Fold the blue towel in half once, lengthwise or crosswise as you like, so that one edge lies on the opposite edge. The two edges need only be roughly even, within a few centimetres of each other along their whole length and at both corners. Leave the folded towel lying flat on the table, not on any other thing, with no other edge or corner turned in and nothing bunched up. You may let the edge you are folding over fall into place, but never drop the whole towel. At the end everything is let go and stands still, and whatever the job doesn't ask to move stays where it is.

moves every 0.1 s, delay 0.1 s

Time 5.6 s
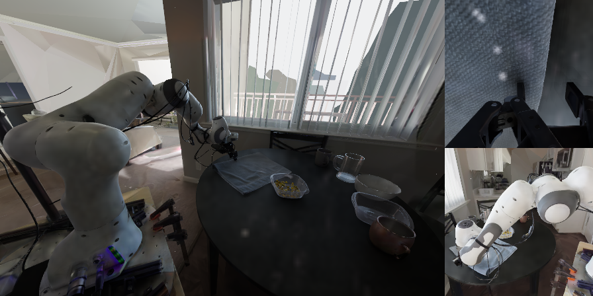C524 R518625493534592520446501584050e437509398

R498504500500503502500
R498504500500503502500
R498504500499502502500
R498504499
R498504499
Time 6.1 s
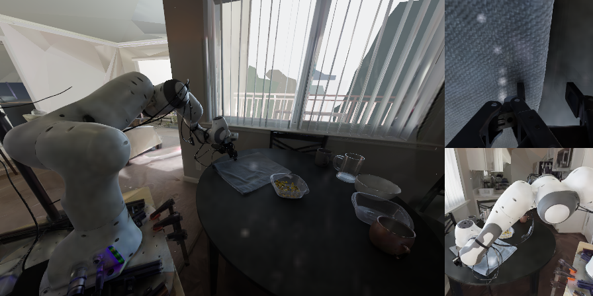C524 R518625493533592520448501585050e437509398

R498503499
R498503499
R498502499
R498502499
R498502499
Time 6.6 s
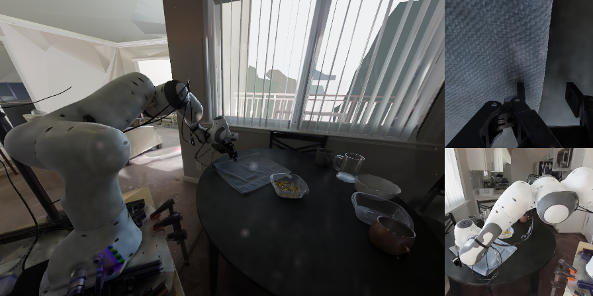C524 R518626493532593519448501586050e438510398

R498502499
R499501499
R499501499
R499501499
R499501499
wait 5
R500501499500500500460
R500501499500500500460
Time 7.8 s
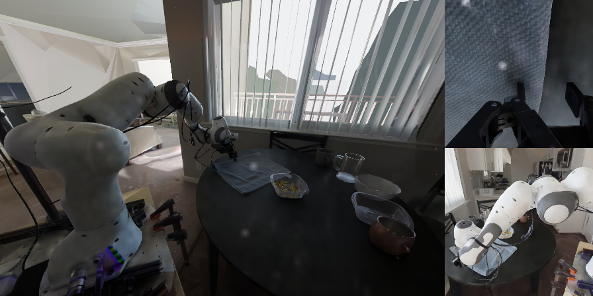C524 R517626493532593519448501585049e438510398

R499501499500500500460
R498502499500500501464
R497503499500500501474
R498504497500500501484
R500506494499500500491
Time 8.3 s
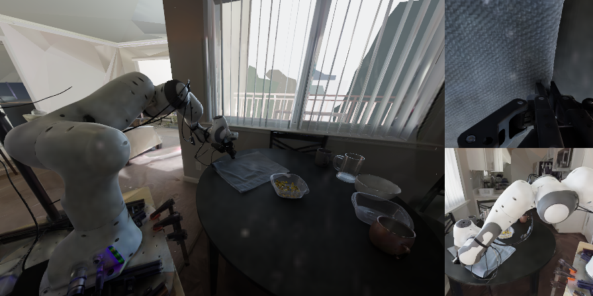C524 R517625494532593520448500585009e438510398

R501505494499500500491
R501504494499500500491
R501504494
R501504494
R501504494
R501504495
R500481498504500502491
R498457501509500505491
R496436505513500506491
R495417507516499506491
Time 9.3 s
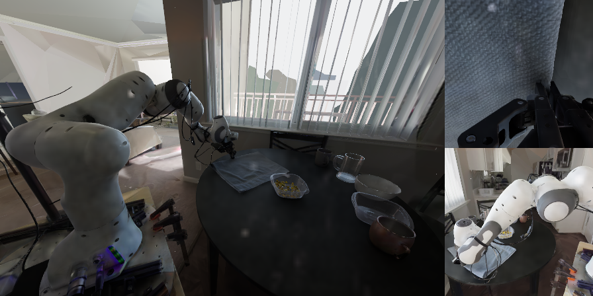C524 R516623495530593522449496586009e439507397

R496428503513498503491
R496425498514498503491
R497424494516498503491
R506424480518498503491
R516425464518498502491
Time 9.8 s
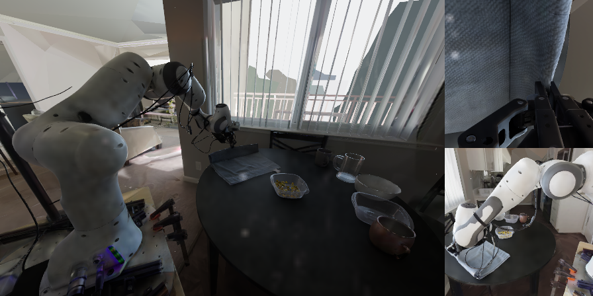C524 R515601500524590537450478584009e443493390

R516443463513498500491
R519458456509498499491
R518471454508498499491
R520477452508498499491
R524483448508499499491
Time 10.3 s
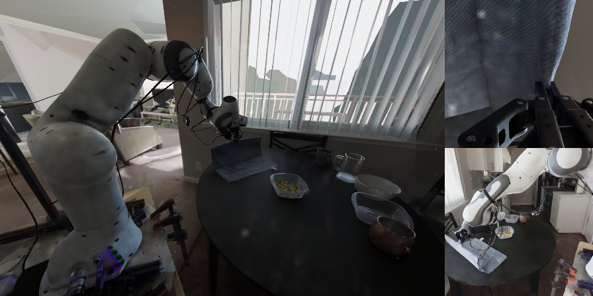C524 R521587490518584551451463579009e452480376

R527486446507499498491
R527490445507500498491
R527494446506500498491
R526498446505500498491
R526502448505500498491
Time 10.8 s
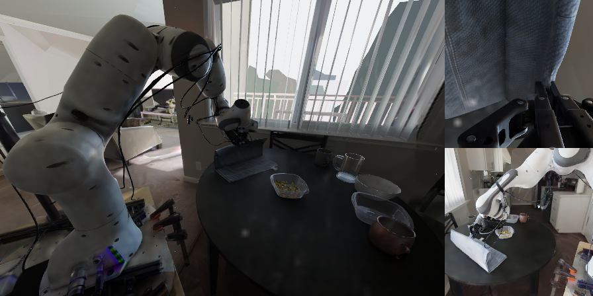C524 R530586474513580559452453574009e464477361

R526507450504500499491
R526512451504500499491
R526515452504500500491
R524521455504500501491
R522525457503500502491
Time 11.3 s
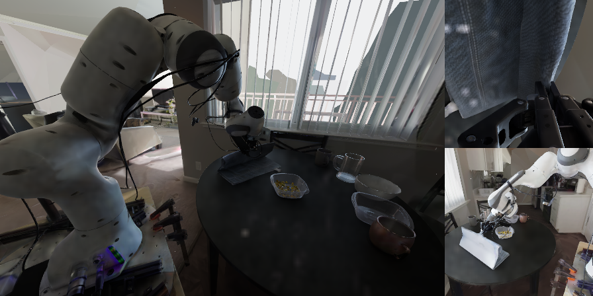C524 R540589458510576564454446570009e474479345

R519527462503500502491
R513521472
R510519479500499500491
R509517484
R509516486
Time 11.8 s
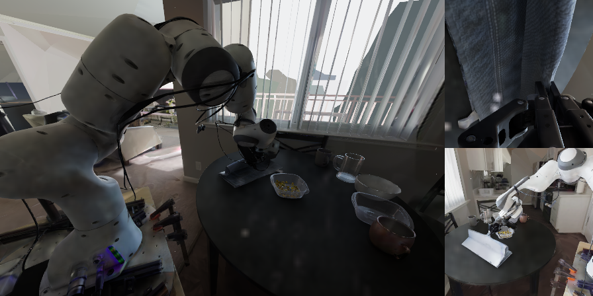C524 R545598447506574567457441568009e481485336

R510516485
R511515485498500498491
R511514485498500498491
R511513485498500498491
R510512486498499497491
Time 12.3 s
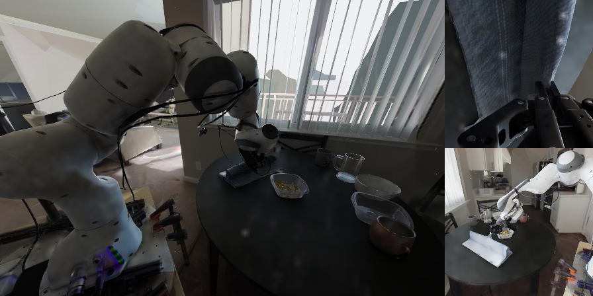C524 R546602445505574568458440568009e483487335

R510512486497499497491
R510512486497499497491
R509509487497499497491
R508507489497499496491
R507505490497499496491
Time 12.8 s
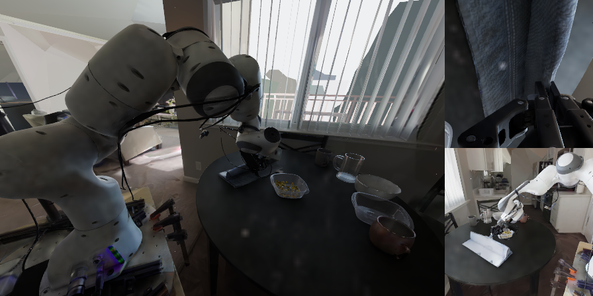C524 R547605444505574568458440568009e484489334

R507505490497499496491
R507505490497499496491
R507505490497499496491
R506504492498499497491
R503502495
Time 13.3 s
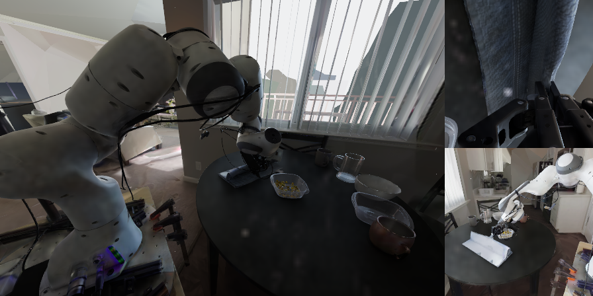C524 R548606442505574567457441568009e484489334

R501500498
hold
hold
R500498499
R500498499
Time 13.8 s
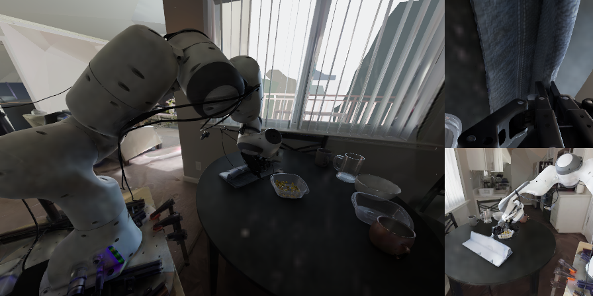C524 R549606441505575566455443569009e484489334

R500498498
hold
hold
hold
hold
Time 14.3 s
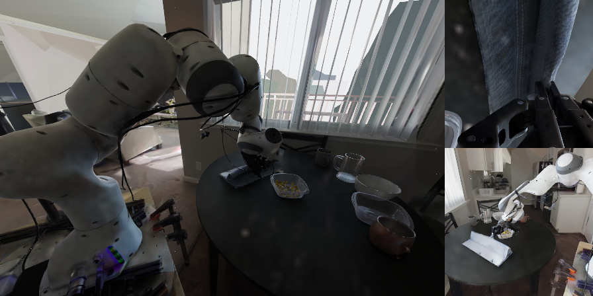C524 R549606441506575566456442569009e484489335

R498501499
R498499498499500500540
R498498496499500500540
R496484488496500498540
R494471481493501497540
R489459478490501496530
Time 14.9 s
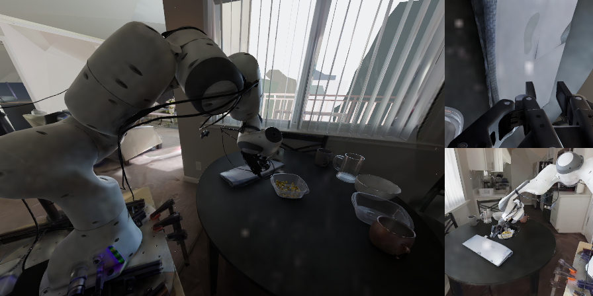C524 R550604440507575565455444569035e482486335

R484451478488501496520
R479447482487501497511
R475447484486501498500
R478464487489500499500
R482481488492500501500
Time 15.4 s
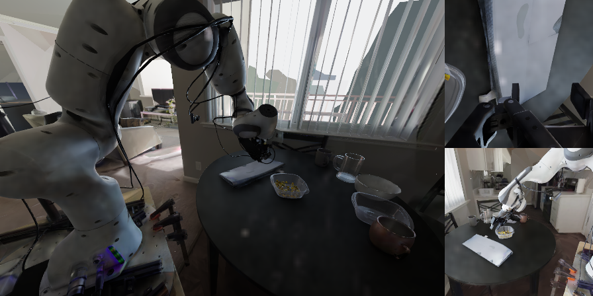C524 R548586436514582556452456576060e469470339

R486498489495500502500
R491509490496499503500
R493512493497499503500
R494510496498499503500
R495507499499499503500
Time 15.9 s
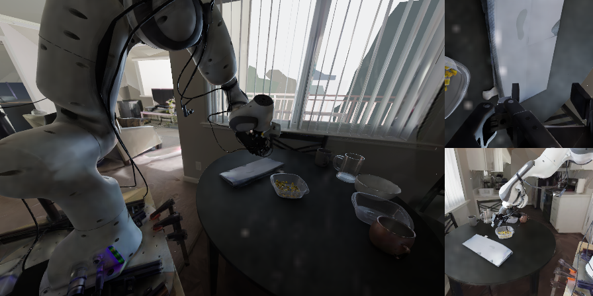C524 R545582433515584552452460578060e462464340

R497504501
R500502501
R502501501
R502501502
R502500503
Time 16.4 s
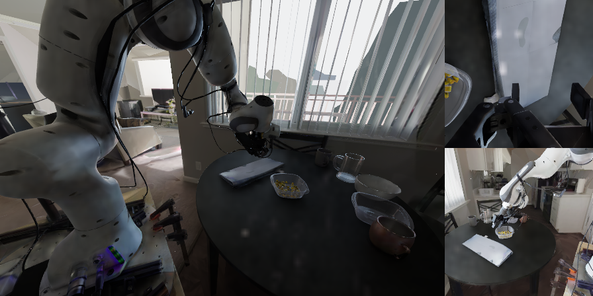C524 R543584432512585551453460579060e462465340

R501499504
R501498504
R502498503
R502499502
R502500502
